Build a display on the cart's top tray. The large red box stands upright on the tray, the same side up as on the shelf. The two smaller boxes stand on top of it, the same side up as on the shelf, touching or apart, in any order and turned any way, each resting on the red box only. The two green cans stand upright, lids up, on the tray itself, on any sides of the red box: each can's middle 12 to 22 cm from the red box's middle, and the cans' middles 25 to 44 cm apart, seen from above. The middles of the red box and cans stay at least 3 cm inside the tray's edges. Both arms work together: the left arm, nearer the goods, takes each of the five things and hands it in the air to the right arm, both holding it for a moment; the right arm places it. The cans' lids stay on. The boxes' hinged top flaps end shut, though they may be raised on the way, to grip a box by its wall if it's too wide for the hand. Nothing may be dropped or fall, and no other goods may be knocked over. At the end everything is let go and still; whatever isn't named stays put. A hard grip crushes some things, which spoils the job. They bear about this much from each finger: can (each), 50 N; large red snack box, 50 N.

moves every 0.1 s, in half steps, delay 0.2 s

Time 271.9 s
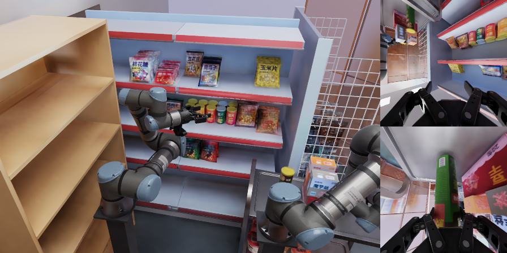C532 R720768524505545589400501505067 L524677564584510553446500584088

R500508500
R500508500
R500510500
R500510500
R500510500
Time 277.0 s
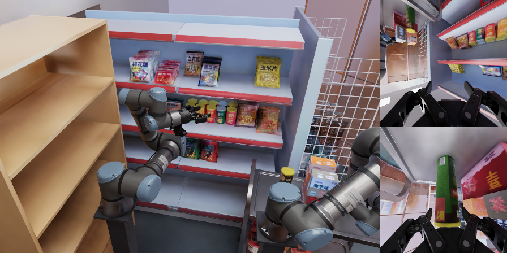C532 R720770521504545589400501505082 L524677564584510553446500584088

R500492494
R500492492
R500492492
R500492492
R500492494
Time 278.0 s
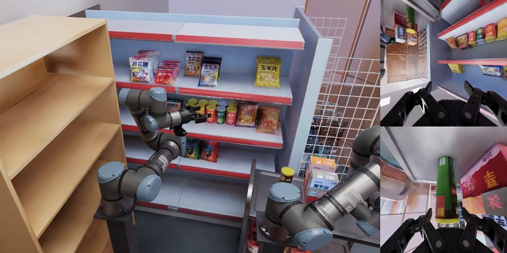C532 R720768519504545589400501505082 L524677564584510553446500584088

R500492494
R500492494
R500492492
R500492492
R500492492
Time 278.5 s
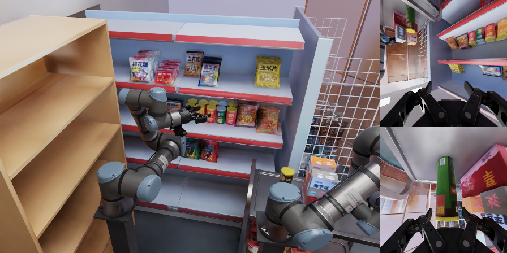C532 R720767518504545589400501505082 L524677564584510553446500584088

R500492494
R500492494
R500492494
R500492494
R500492494
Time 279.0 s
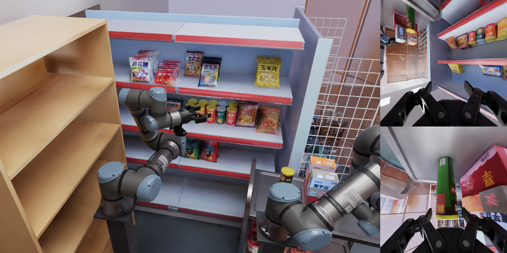C532 R720766517504545589400501505082 L524677564584510553446500584088

R500492494
R500492494500500500506
R500492494500500500506
R500492494500500500506
R500492494500500500506
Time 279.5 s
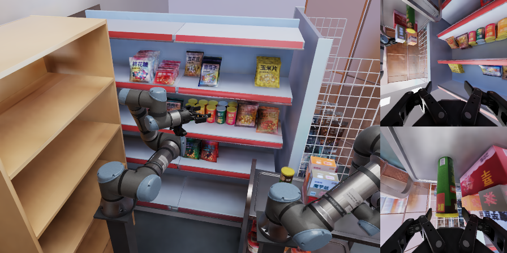C532 R720766516504545589400501505082 L524677564584510553446500584088

R500492494
R500492494
R500492494
R500492494
R500492494
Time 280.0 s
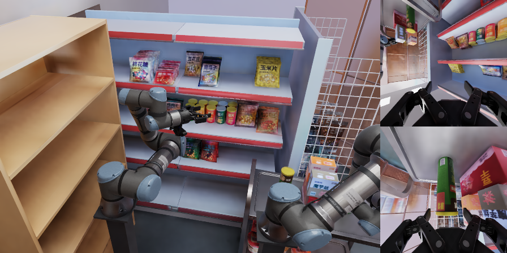C532 R720765516504545589400501505088 L524677564584510553446500584088

R500492494
R500492492
R500492492
R500492492
R500492494
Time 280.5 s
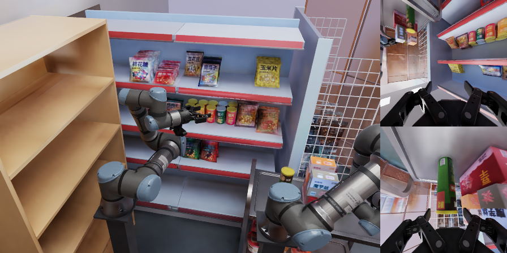C532 R720764515504545589400501505088 L524677564584510553446500584088

R500492494
R500492494
R500492494
R500492494
R500492494
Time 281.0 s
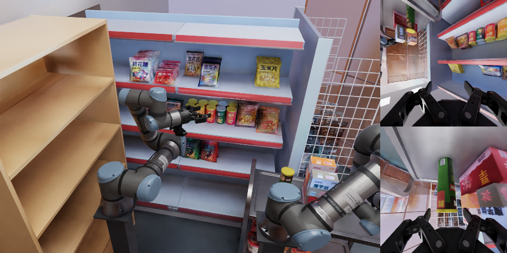C532 R720763514504545589400501505088 L524677564584510553446500584088

R500492494
R500492492
R500492492
R500492492
R500492494
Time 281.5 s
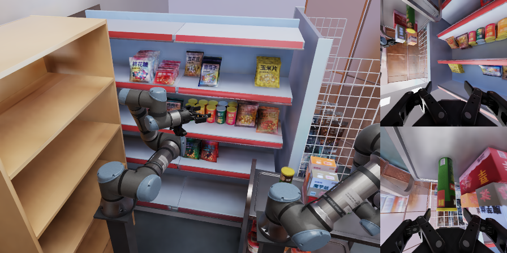C532 R720762513504545589400501505088 L524677564584510553446500584088

R500492494
R500492494
R498492494
R498492494
R498492494
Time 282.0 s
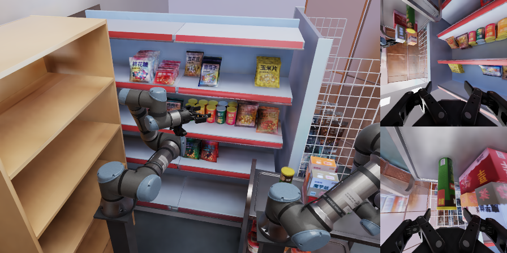C532 R720761512504545589400501505088 L524677564584510553446500584088

R500492494
R500492492
R500492492
R500492492
R500492494
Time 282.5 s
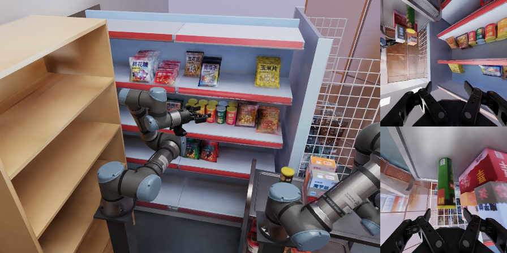C532 R720760511504545589400501505088 L524677564584510553446500584088

R500492494
R500492494
R500492494
R500492494
R500492494
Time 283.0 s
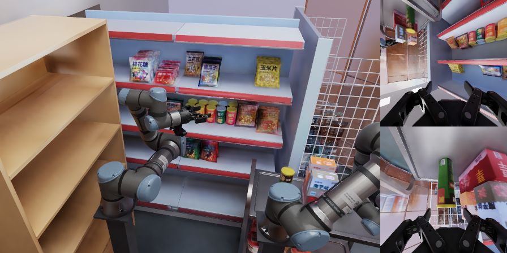C532 R720759510504545589400501505088 L524677564584510553446500584088

R500492494
R500492492
R500492492
R500492492
R500494494
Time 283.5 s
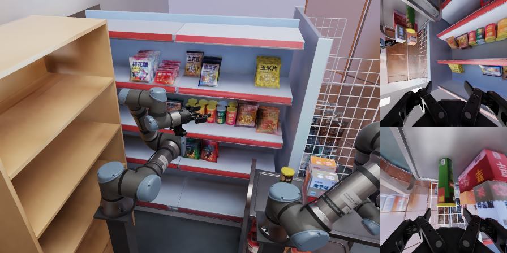C532 R720759509504545589400501505088 L524677564584510553446500584088

R498496496
hold
hold
hold
hold
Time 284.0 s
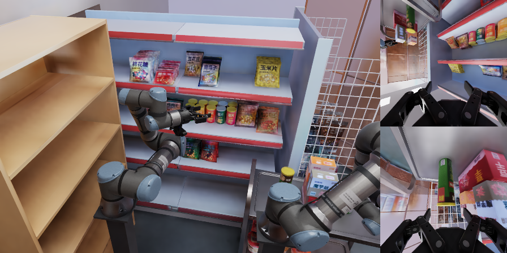C532 R720758509504545589400501505088 L524677564584510553446500584088

hold
hold
hold
hold
hold
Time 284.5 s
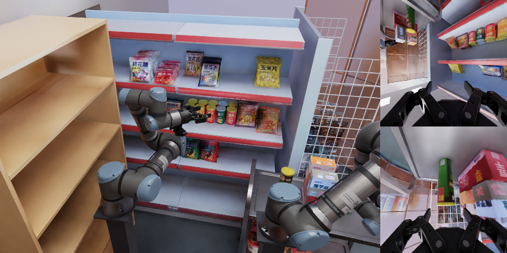C532 R719758509504545589400501505088 L524677564584510553446500584088

hold
hold
hold
hold
hold
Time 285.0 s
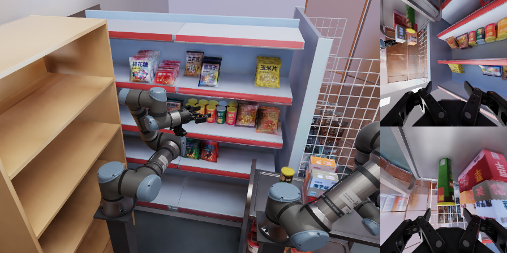C532 R719758509504545589400501505088 L524677564584510553446500584088

done
